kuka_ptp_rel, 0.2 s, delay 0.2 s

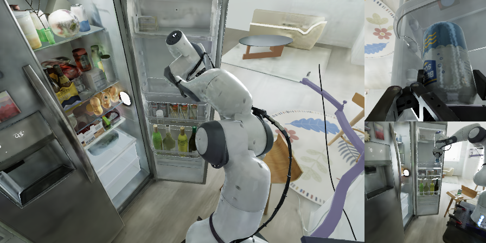R joints -55 21 35 -77 -47 120 59, 646 -443 1251, 24 -60 -76, 94 35 2, 66. Camera -66 218 1762, 59 -46 -66, -62 -78 -1

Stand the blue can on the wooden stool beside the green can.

PTP_REL {A1 -2.81, A2 -5.79, A3 -0.90, A4 -6.65, A5 4.29, A6 3.52, A7 -2.42}
GRIP(25.6)
